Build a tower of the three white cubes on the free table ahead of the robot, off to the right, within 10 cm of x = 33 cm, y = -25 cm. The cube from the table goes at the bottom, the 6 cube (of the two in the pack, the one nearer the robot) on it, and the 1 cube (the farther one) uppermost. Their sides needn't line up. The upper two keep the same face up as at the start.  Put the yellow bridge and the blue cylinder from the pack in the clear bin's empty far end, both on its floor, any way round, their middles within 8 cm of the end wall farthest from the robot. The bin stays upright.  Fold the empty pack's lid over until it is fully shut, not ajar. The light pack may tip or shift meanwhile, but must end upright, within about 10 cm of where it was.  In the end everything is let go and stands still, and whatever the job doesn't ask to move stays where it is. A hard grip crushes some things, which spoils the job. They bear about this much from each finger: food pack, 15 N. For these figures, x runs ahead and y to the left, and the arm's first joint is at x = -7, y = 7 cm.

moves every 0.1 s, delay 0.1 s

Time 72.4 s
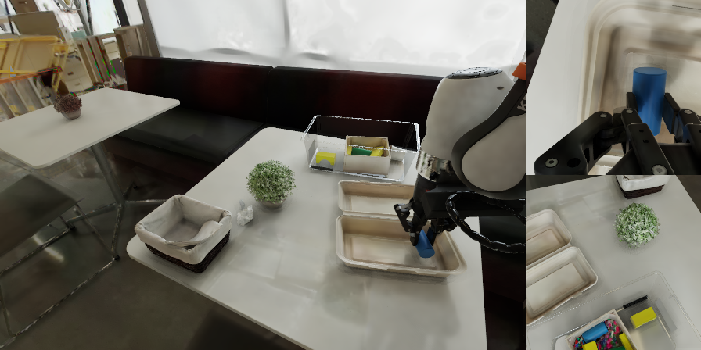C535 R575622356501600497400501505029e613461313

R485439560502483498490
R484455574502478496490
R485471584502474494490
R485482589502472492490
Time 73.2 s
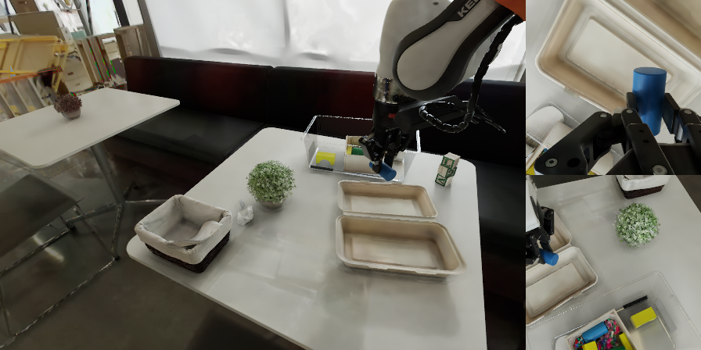C535 R562599394503600505409504460029e614462315

R479490595501472492490
R479488594501472492490
R479488594501472492490
R477487593501472492490
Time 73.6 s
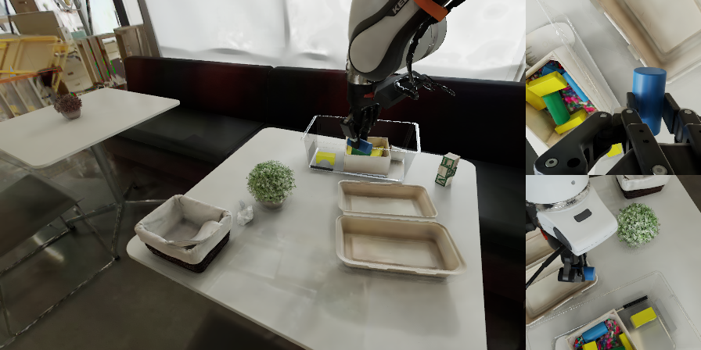C535 R555595419506599509425511435029e602468326

R477488593501472492490
R476488593501472493490
R479495588500474493490
R481502584500476494490
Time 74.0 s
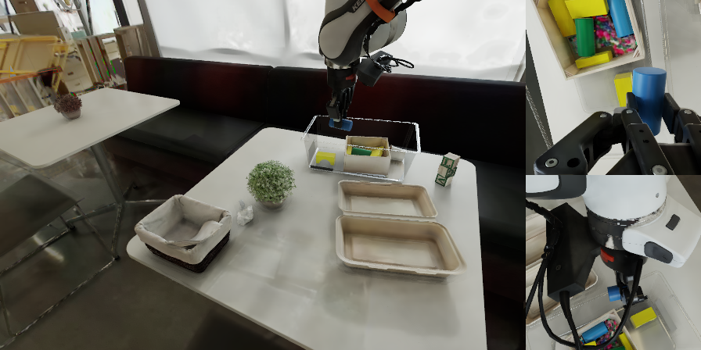C535 R548591443508599514447516417029e594478337

R488513565500483495490
R494521548500490496490
R499517530499495496490
R500508518499498497490
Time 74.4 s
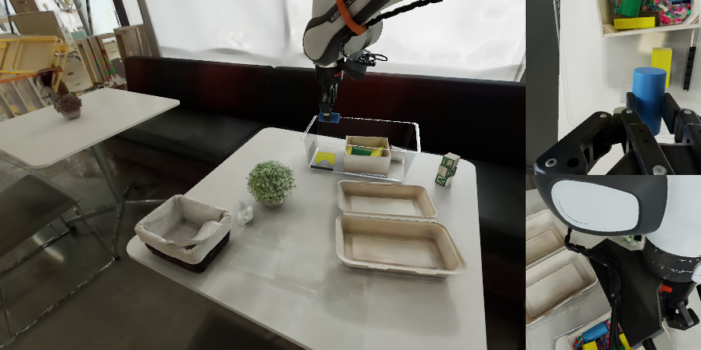C535 R544595460508598517463519409029e589489348

R501498512
R502492508
R504491506
R505492505
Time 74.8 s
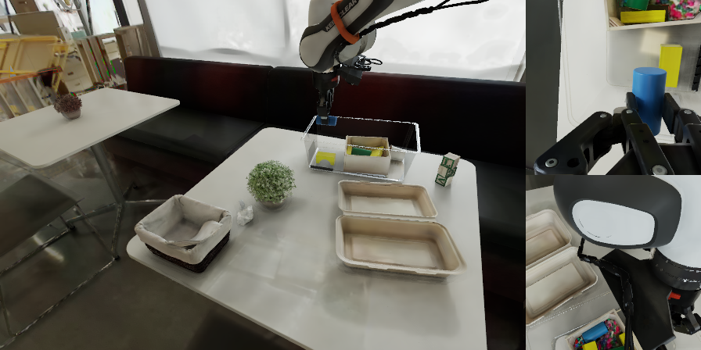C535 R543598462508598517465519408029e588493350

R505495505
R504498504
R502501502
R501502501
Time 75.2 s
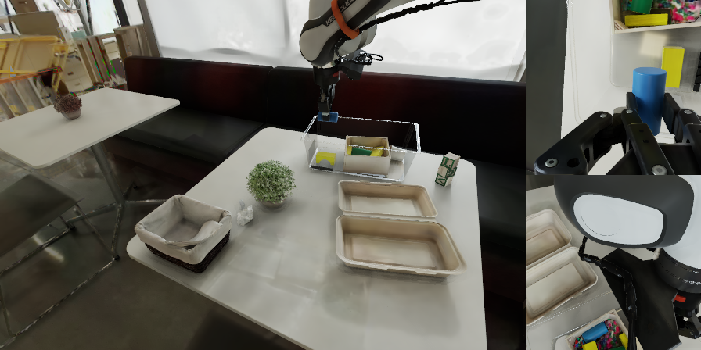C535 R544596463509598516464518408029e588493351

hold
hold
hold
hold
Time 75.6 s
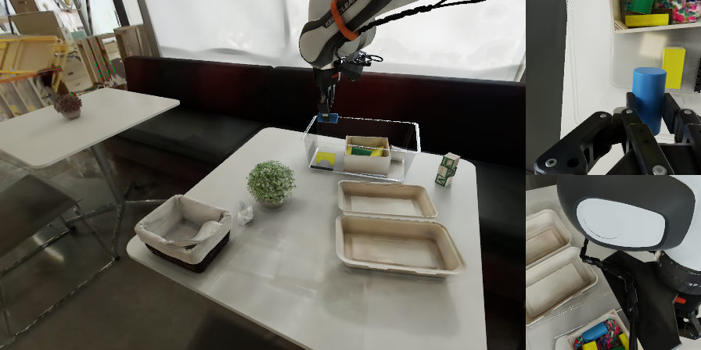C535 R544596464510598516465518408029e588494351

hold
R502510501
R503521501502499499490
R504535504
R505546507
R505543508
R506544509
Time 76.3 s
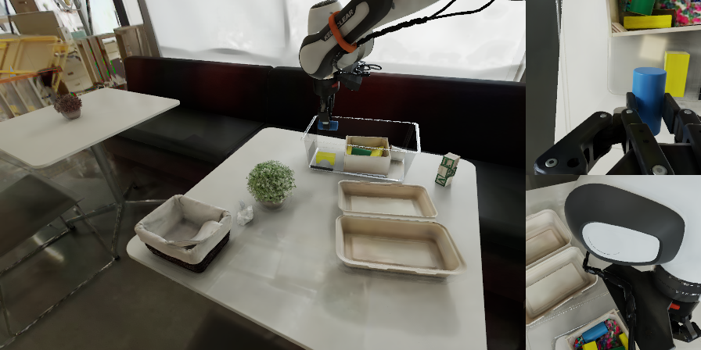C535 R545605464511598515465518408029e587497353

R504541510
R503535511
R501531512503500501490
R500526512503500501490
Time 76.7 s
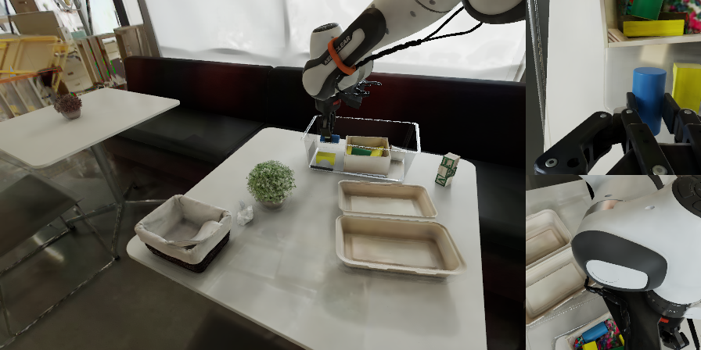C535 R547617465512598515465518408029e586503356

R499522511503499501490
R498518510503500502490
R498515509502500502490
R498512509
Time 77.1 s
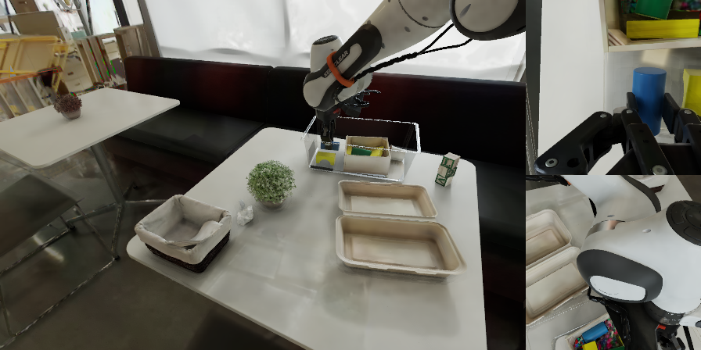C535 R548624466512598516466519408029e585507358

R498511508
R498510508
R498511507
R498510507503499502490
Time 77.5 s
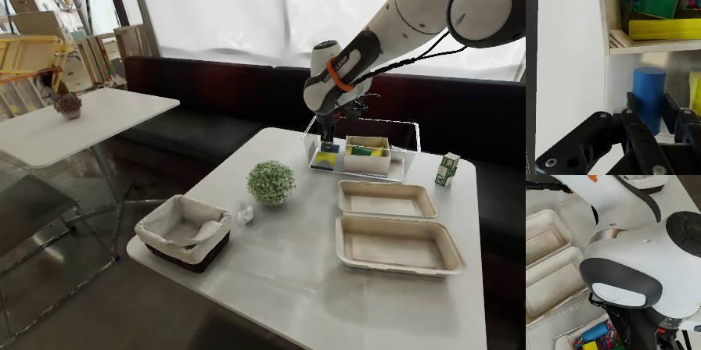C535 R548627467512598515465519408029e585510360

R497508506503499502490
R497505506
R497503505
R498502505
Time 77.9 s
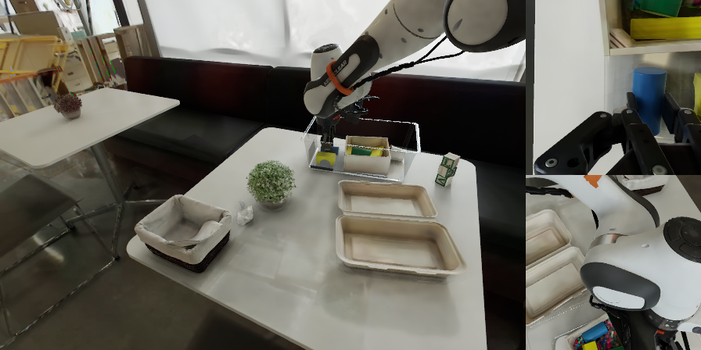C535 R548629467511598516466519408029e585511360

R498502505
R498502505
R499502503
R499501502
hold
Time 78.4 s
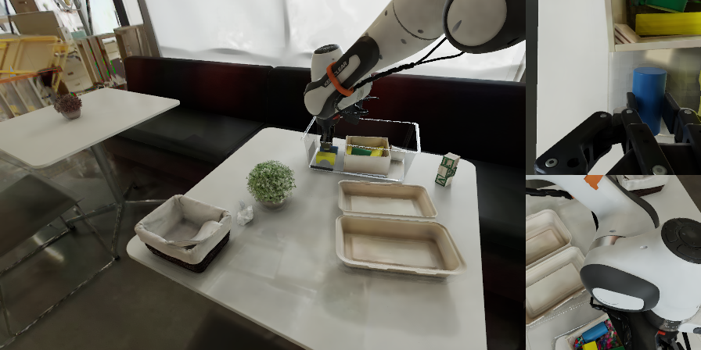C535 R548629469510598518466520408029e585511360

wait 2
R500501498
R500501498
R500501498
R500501498
R500501498
R500501498
R500501498499501500514
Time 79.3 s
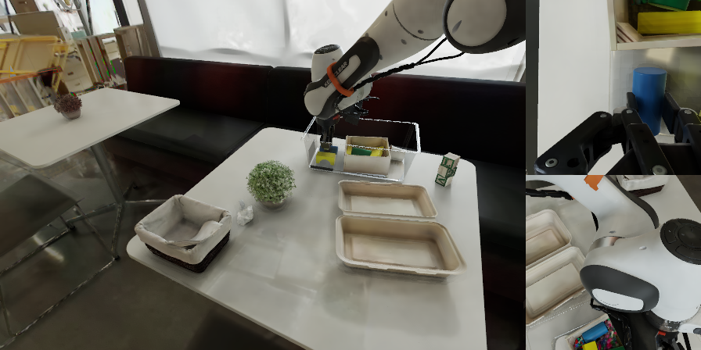C535 R547629469510598518466521408029e585511360

R500501498499501500511
R500501498499501500511
hold
R501498500
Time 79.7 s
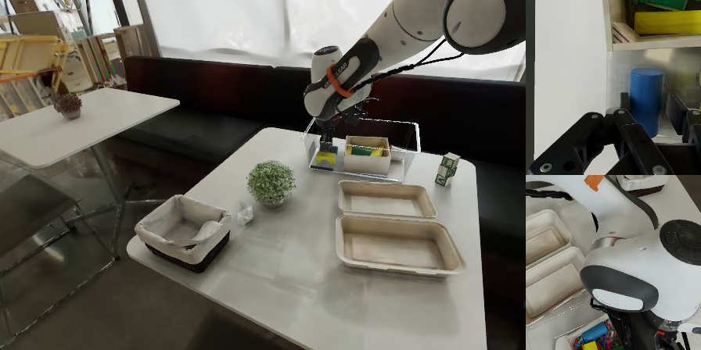C535 R547630468510598518466520408040e585512361

R501496501
R501496501
R501496501
R500496501
R500496501
R500496500
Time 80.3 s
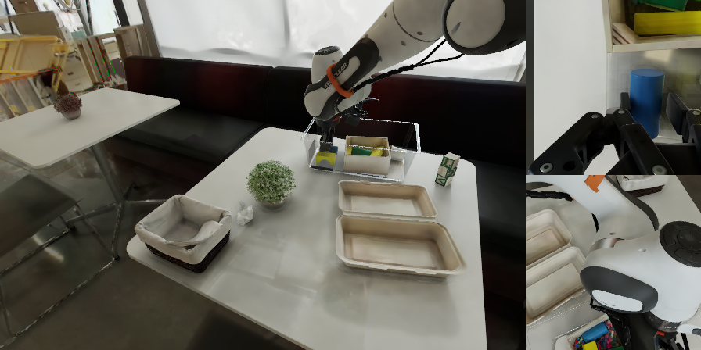C535 R547630469510598518465520408040e585512361

R501497499
R501498498
R502499498
hold
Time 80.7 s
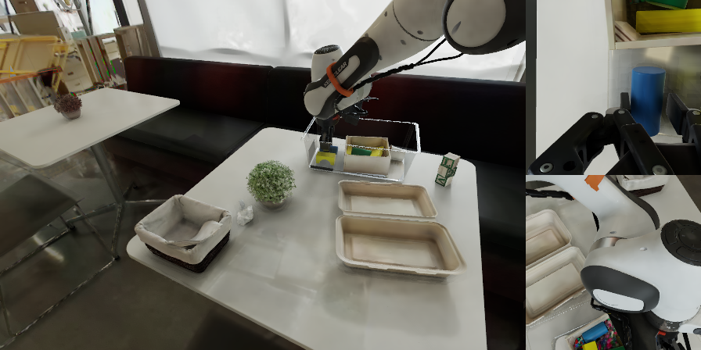C535 R547629469510598518465520408040e585512361

hold
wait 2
R499490498
R498481496
R496460492
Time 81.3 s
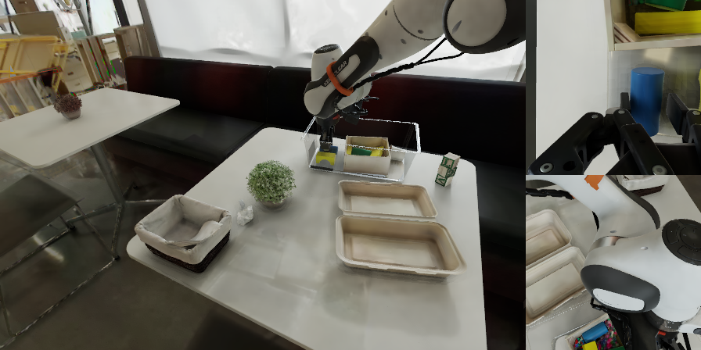C535 R547628469510598517465520408040e585511360

R495443488
R494426481
R495416476
R500421460500507499460
